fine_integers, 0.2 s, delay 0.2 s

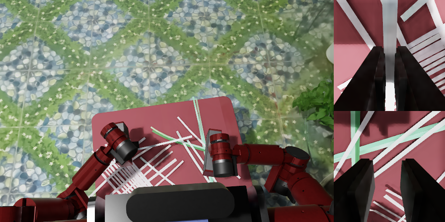R 261 -147 120, 0 -1 -100, -98 20 0, 22. L 327 163 69, 1 -9 -100, -99 -10 0, 6. Camera 13 19 1246, 38 -2 -93, -6 -100 -1
26125,-14732,11962,19833,-24352,94,2244,32723,16266,6900,22852,-20597,1106,637

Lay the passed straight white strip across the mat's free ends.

26122,-14725,11972,19826,-24356,95,2178,28318,31724,3601,27739,-14810,-95,0
